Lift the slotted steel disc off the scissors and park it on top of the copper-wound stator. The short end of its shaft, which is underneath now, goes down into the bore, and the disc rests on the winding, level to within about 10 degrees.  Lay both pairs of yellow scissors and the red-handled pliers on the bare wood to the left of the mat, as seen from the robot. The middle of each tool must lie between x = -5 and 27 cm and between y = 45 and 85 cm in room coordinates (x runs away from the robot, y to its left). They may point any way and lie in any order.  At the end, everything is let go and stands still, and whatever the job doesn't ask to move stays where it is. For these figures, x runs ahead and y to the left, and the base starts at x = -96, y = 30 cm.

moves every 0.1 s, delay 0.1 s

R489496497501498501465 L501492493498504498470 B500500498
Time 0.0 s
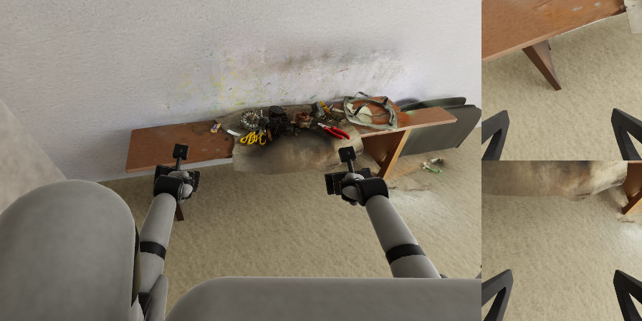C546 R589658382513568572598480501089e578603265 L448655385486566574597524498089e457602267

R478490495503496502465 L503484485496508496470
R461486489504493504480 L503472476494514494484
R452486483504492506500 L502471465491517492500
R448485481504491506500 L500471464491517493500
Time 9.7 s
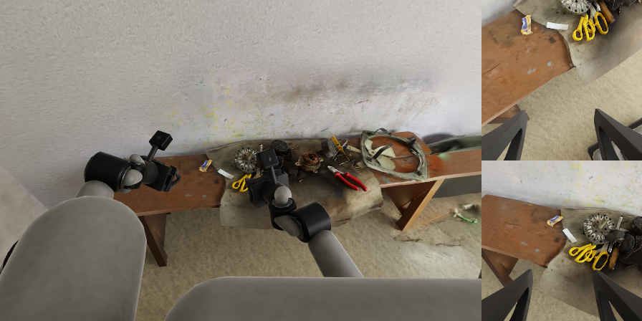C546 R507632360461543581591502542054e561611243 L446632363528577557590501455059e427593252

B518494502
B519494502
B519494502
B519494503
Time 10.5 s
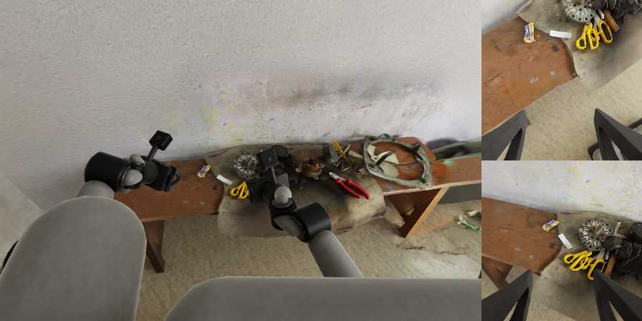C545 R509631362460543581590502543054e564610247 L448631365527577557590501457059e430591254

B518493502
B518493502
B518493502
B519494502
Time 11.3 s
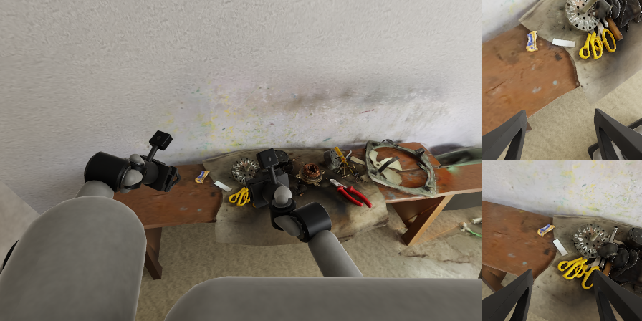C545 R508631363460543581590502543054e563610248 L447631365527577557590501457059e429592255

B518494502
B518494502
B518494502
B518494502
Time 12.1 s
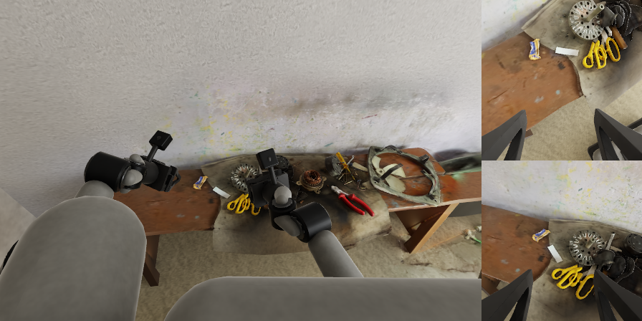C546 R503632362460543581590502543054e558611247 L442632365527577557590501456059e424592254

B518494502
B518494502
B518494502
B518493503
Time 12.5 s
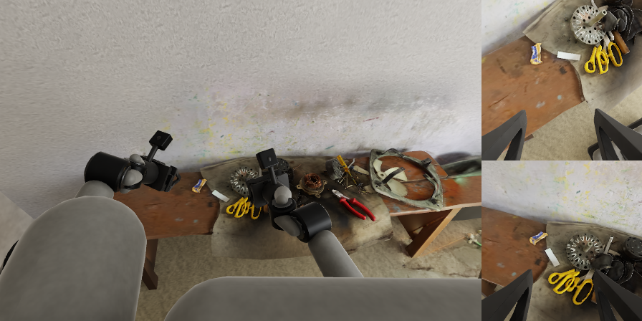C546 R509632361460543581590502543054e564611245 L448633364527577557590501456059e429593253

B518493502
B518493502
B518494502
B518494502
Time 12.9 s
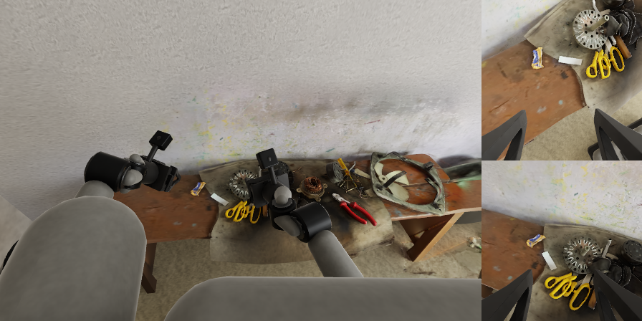C546 R509629363460543581590502543054e564608247 L448630365527577557590501457059e430590255

B519494503
B519494502
B519494502
B518494502
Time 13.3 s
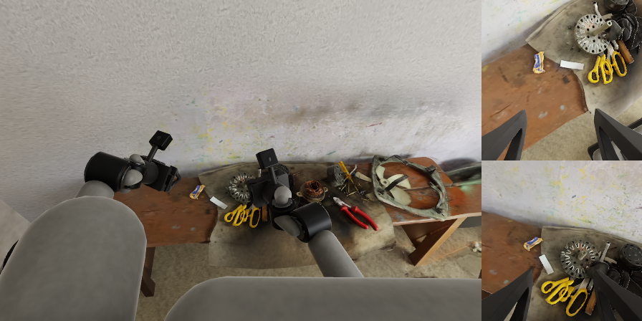C545 R510629361461543582591502542054e563608245 L449630365528577557589501455059e429590254

B518494502
B518494502
B518494502
B518494502
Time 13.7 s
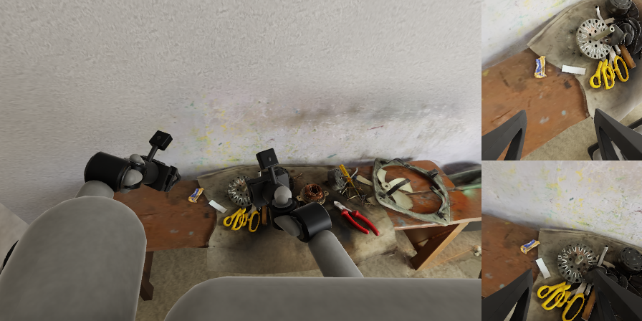C545 R509631365460543581590502543054e564610249 L448632368527577557590501456059e430592257

B518494503
B518494503
B518494502
B519493502
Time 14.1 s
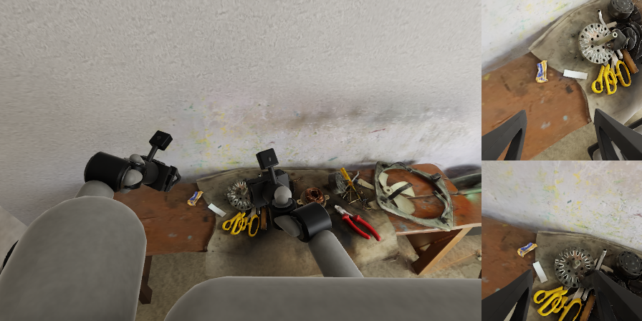C546 R508634361460543581590502543054e563613246 L447634364527577557590501456059e429595253

B519493502
B519493502
B518494502
B518494502
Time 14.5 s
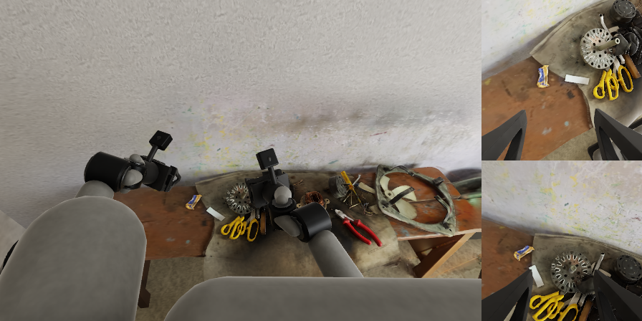C546 R508632362461543581591502542054e562611246 L447632365528577557590501456059e428593255

B518494502
B518494502
B518494502
B518494502
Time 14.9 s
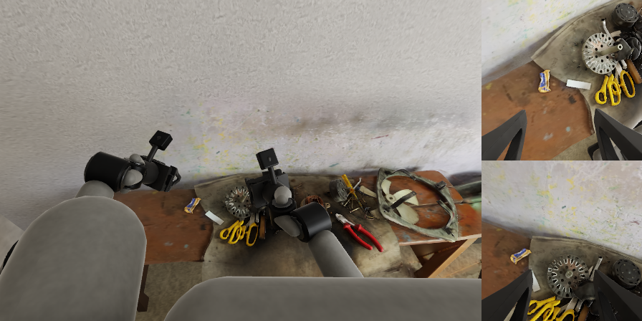C546 R508631361460543581590502543054e563610245 L447632363527577557590501456059e428592253

B518494502
B514495502
B509496501
hold
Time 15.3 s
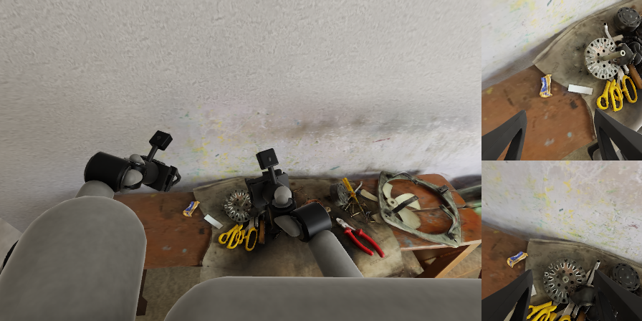C546 R507630361460543581590502543054e562609245 L447631364527577557590501456059e428591253

hold
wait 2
R500507500e500507500 L500507500e499506500
R500514500e500514500 L500514500e499513500
R500520500e500520500 L499520500e500519500
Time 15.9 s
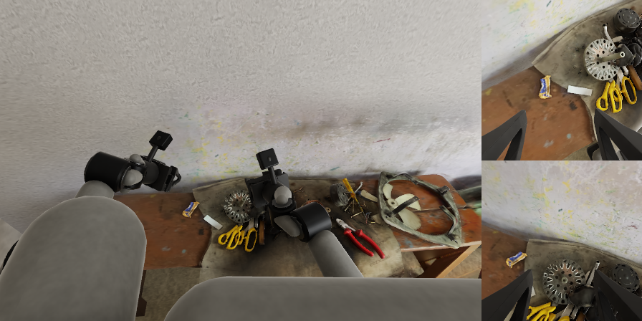C546 R507634362460543581590502544054e563613247 L447634364527577557590500457059e429595253

R500522500e500522500 L499522500e500522500
R500522500e500522500 L499522500e500522500
R500522500e500522500 L499522500e500522500
R500522500e500522500 L500522500e500522500
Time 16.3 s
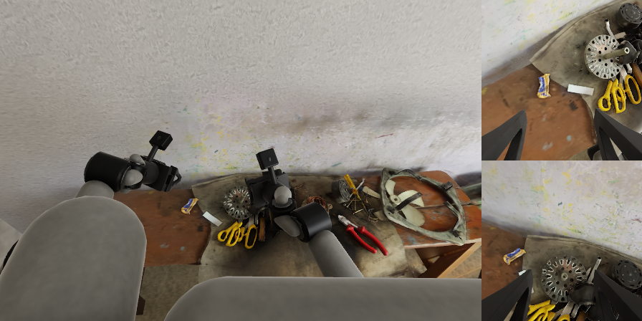C546 R509637356460543581590502543054e564616241 L449637359528577557590500456059e430598248

R500522500e500522500 L500522500e500522501
R500522500e500522500 L499522500e500522501
R500521500e500522500 L500522500e500522501
R500522500e500522500 L500522500e500522501
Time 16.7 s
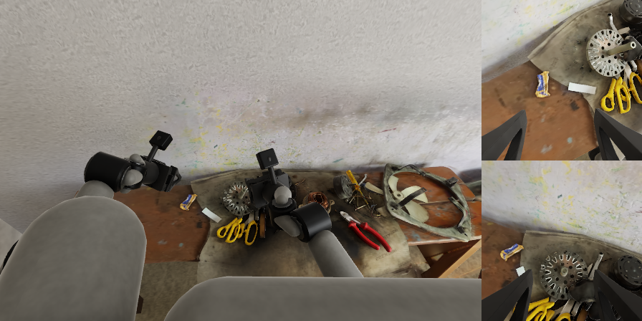C546 R509634360460543581590502544054e564613244 L448635362527577557590500457059e430595251

R500522500e500522500 L499522500e500522501
R500522500e500522500 L499522500e500522501
R500521500e500522500 L500522500e500522501
R500522500e500522500 L500522500e500522501
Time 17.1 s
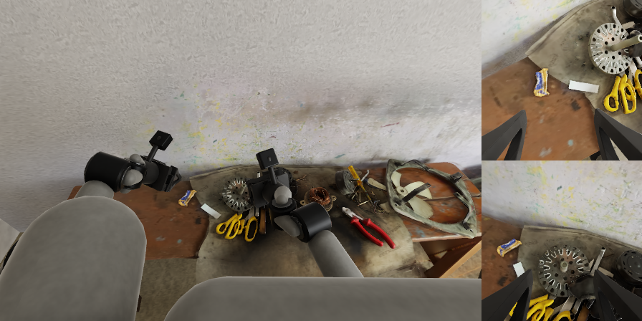C546 R509632363461543581590502543054e563611247 L449633366528577557590500456059e429593255

R500522500e500522500 L500522500e500522501
R501522500e500522500 L499522500e500522501
R501522500e500522500 L499522500e500522501
R500522500e500522500 L500522500e500521501
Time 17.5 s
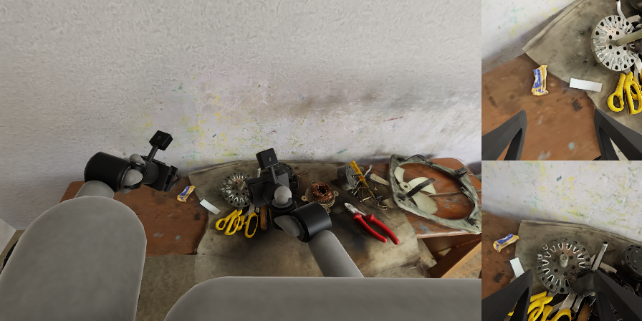C546 R506634361460543581590502543054e561613245 L446634364528577557590500456059e427595253

R499522500e500522500 L500522500e500521501
R500522500e500522500 L499522500e500522501
R500523500e500522500 L499522500e500522501
R500523499e500522500 L500522500e500522501
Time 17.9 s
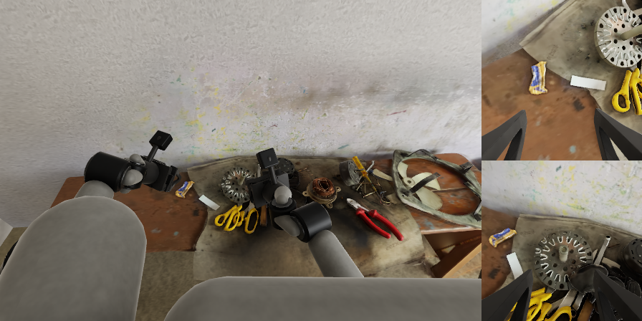C546 R510632360460543581590502543054e565611244 L449633363528577557590500456059e431593252

R500523499e500522500 L500522500e500522501
R500522500e500522500 L500522500e500522501
R500522500e500522500 L500522500e500522501
R500522500e500522500 L500522500e500521501
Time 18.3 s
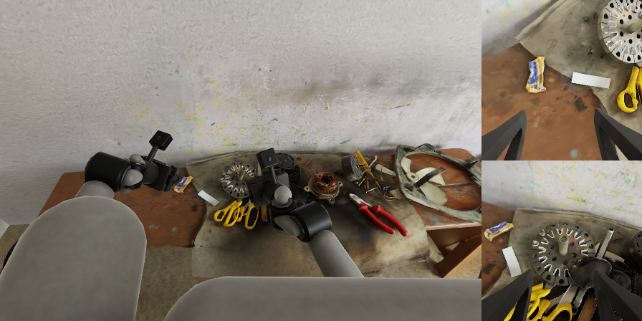C546 R509633361460543581590502543054e565612245 L449634363527577557590500457059e431594252

R500516500e500516500 L500516500e500515501
R500510500e500510500 L499510500e500510501
R500506500e500506500 L499506500e500505501
R500505500e500505500 L499505500e500505501
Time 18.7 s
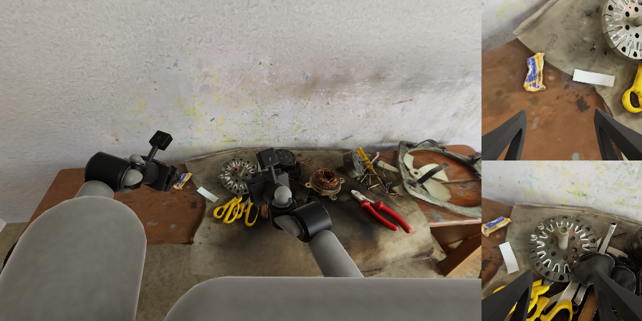C546 R511632363460543581590502543054e566612247 L450633365527577557590501456059e432593254

R500505499e500506500 L500505500e499505501
R500507499e500507500 L501506499e499506501
R500508499e500507500 L500507499e500507500
R500506499e500505500 L499506500e500505501
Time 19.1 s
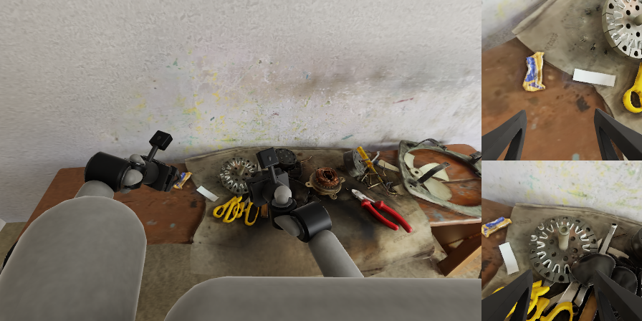C546 R511632363460542581590502543054e566612247 L450633365527577557590501456059e432593254

R500506499e500505500 L500506499e500505501
R501506499e500506500 L500505500e499505501
R500507499e500507500 L501506499e499506501
R500508499e500507500 L500507499e500507500
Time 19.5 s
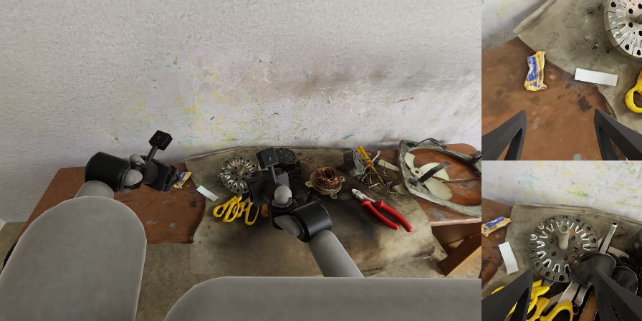C545 R505632363460542581590502544054e561611247 L444633365527577558590501457059e426593254

R501507499e500505500 L500506500e500505501
R501506499e500505500 L500506499e500505501
R500506499e500506500 L500505499e499505501
R500507499e500507501 L501506499e499506501
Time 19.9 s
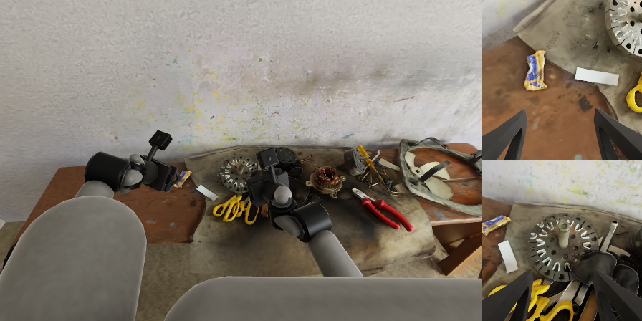C545 R505632363460542581590502544054e561611247 L444633365526577558590501457059e426593254

R500507500e500507501 L501507499e500507501
R501506500e500505501 L500506500e500505501
R501504500e500505500 L499505500e500504501
R500504499e500504500 L500504499e499504501
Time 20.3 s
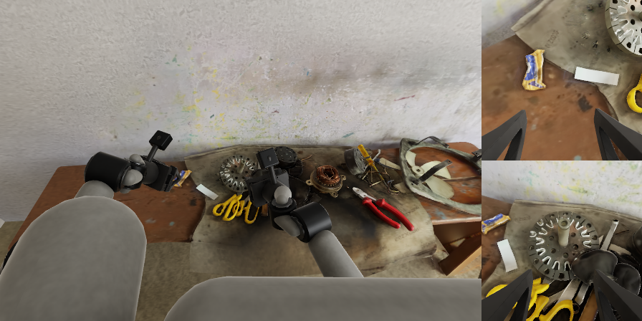C545 R512631360460542581590502543054e567611244 L452632363527577558590501456059e433593252

R500504499e500504501 L501503499e499504501
R500504499e500504501 L501503499e499504501
R500504500e500504501 L500504499e499504501
R500504500 L500504499
R500502500 L501503500
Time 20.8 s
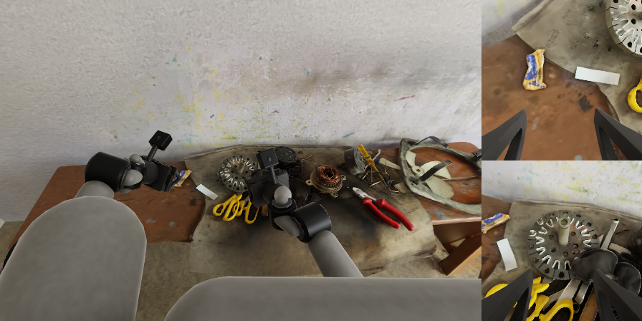C545 R512632360460542581590502543054e567611244 L452632362527577558590501456059e433593252

L501502500
L501502500
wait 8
R496504509
R491506519
R488506528
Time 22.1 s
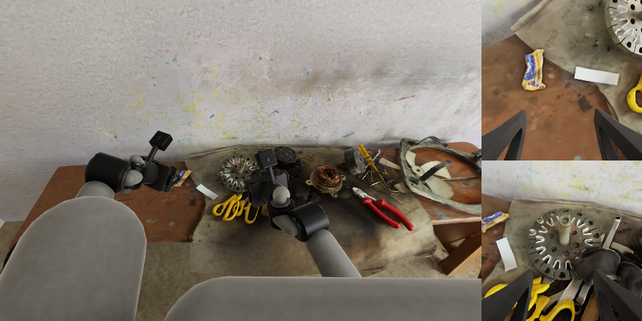C545 R511633362460543581590503543054e566611246 L452633362527577557590501456059e433593252

R487503533
R489504530
R490505525
R491507520
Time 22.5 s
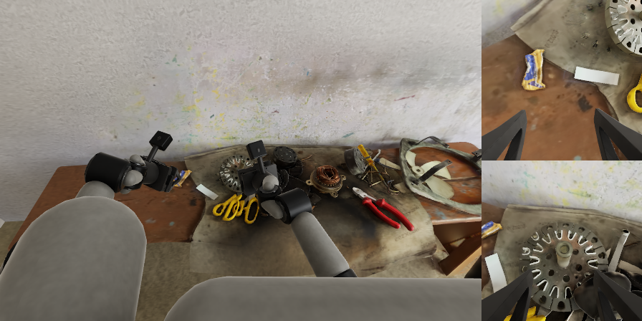C545 R506636373460543581590503543054e560609256 L452633362527577557590501456059e433593252

R492508518
R494505515
R495504512
R497502507500499500460
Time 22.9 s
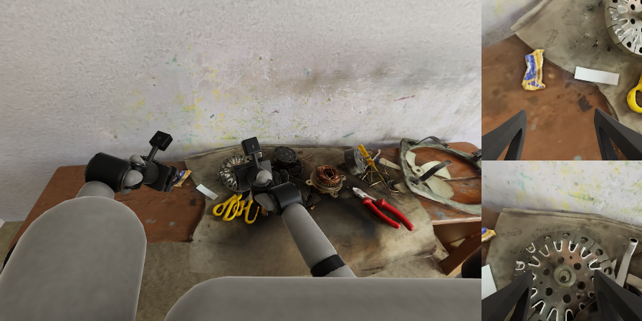C545 R503639379460543581590503543054e557608262 L452633362527577557590501456059e433593252

R500501503500499500460
R501501501500500500461
R501502500500500500481
R501502500500500500484
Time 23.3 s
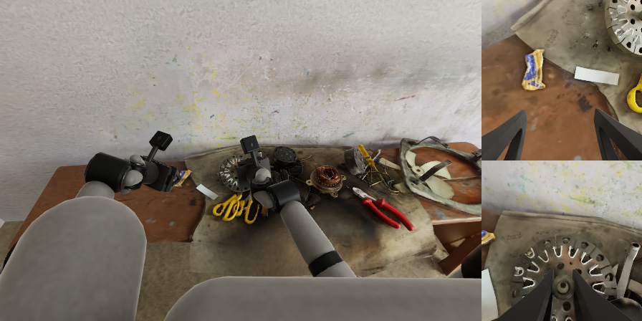C545 R503638380460543581590503543016e556607263 L452633362527577557590501456059e433593252

R501502500500500500484
R501502500500500500484
R496497501
R492492503
R482489507
R473487509
R479471507498500500490
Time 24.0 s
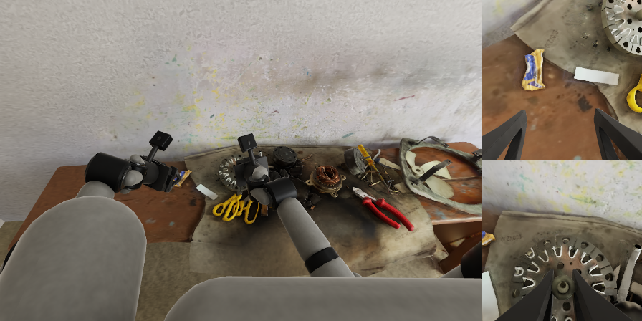C545 R500638381461544581590502543016e554606265 L452633362527577557590501456059e433593252

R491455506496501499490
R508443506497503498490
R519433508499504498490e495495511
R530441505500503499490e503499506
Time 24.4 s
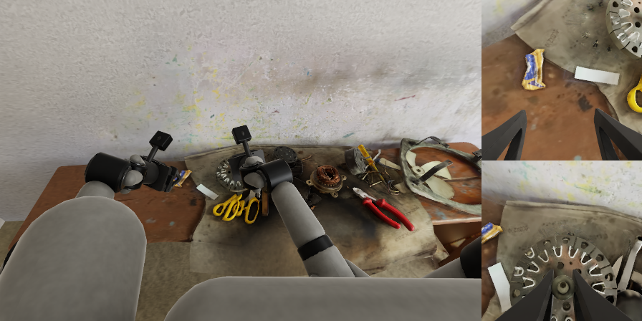C545 R501632379466558573591503541016e552605268 L452633362527577557590501456059e433593252

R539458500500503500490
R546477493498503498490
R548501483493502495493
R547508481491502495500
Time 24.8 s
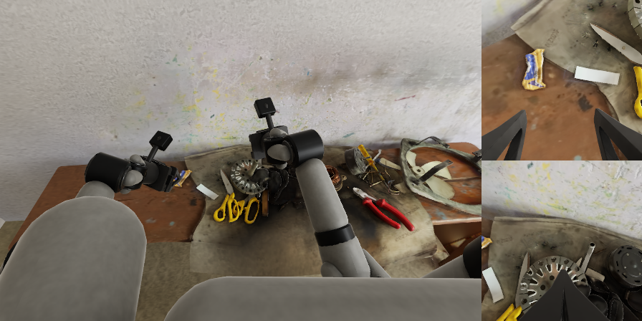C545 R517615378471560574593501536000e556605269 L452633362527577557590501456059e433593252

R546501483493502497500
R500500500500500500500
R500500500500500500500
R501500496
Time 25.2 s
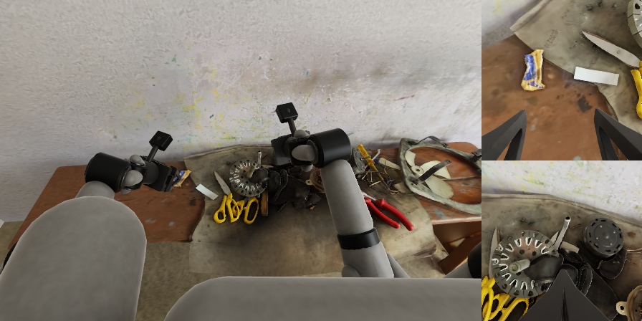C545 R528617374474566570594501534000e563606267 L452633362527577557590501456059e433593252

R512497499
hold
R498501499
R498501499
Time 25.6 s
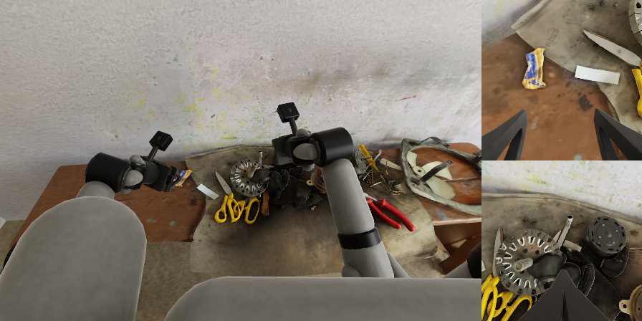C545 R530616373474567570594502533000e563606266 L452633362527577557590501456059e433593252

R493508493503498502540
R488515487506496504540
R484526479507495505540
R482530476508494505524
R484526477507495505511
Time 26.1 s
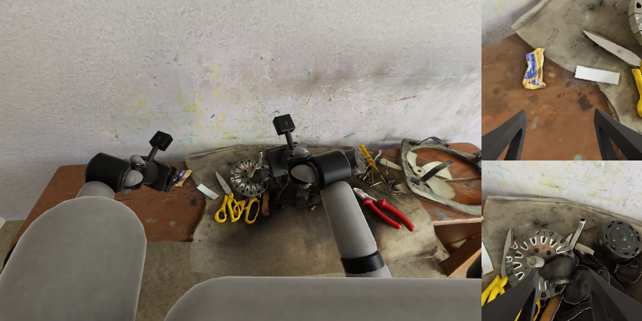C545 R524622369467558575592503538047e564609257 L452633362527577557590501456059e433593252

R488521481505496504500
R491513488504497503500
R493509492503498502500
R497506496
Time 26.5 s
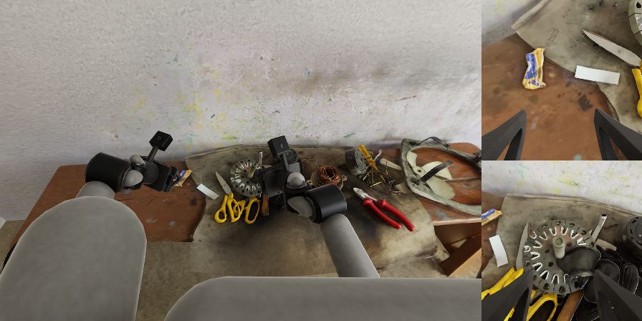C545 R520628363460550577590505543054e566611247 L452633362527577557590501456059e433593252

R499505497
R500503499
R500502499
R500502499
R500503499
R500502499
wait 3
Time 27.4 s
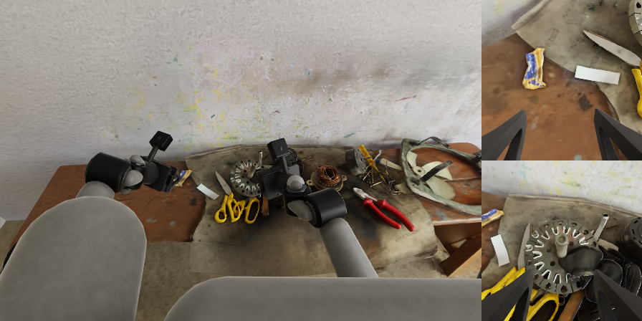C545 R519629362459549577590505544054e566611246 L452633362527577557590501456059e433593252

hold
R494508509
R489514518
R486516523
R486509525
R488508523
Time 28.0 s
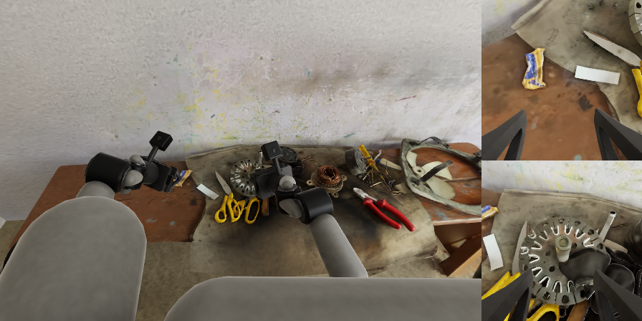C545 R516636368459550577590505544054e563611251 L452633362527577557590501456059e433593252

R490508521
R492504517
R495502515
R499500510501501501460
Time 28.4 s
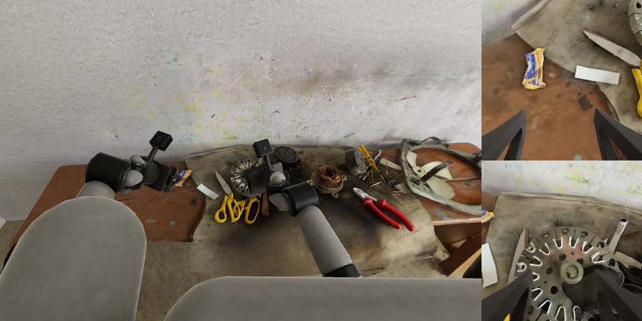C545 R511639374459550576589505545054e560609257 L452633362527577557590501456059e433593252

R500499505501501501460
R501499503500501500461
R500499502500501500482
R500499502500501501484
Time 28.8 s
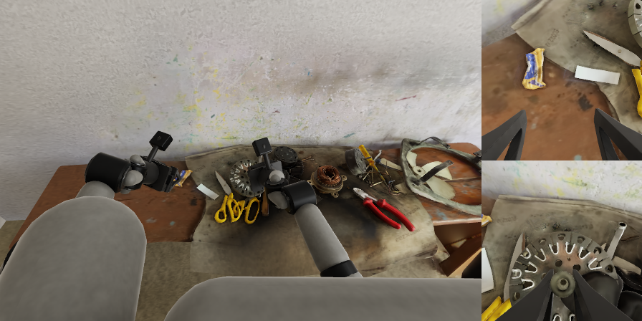C545 R511639376459549577590505544016e559609258 L452633362527577557590501456059e433593252

R500499502500501501484
R500499502500500500484
R496494502
R491489503
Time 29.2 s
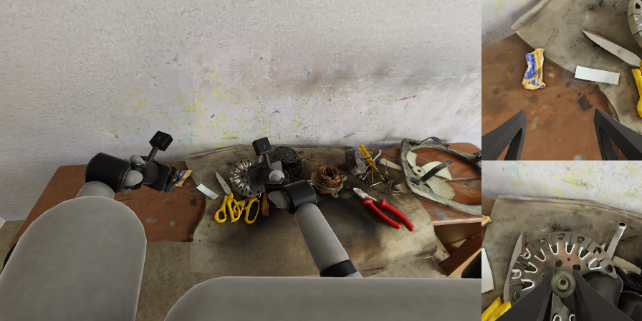C545 R511639376459549577590505544016e558609258 L452633362527577557590501456059e433593252

R479487507
R467488509
R466479512
R470474512501500501490
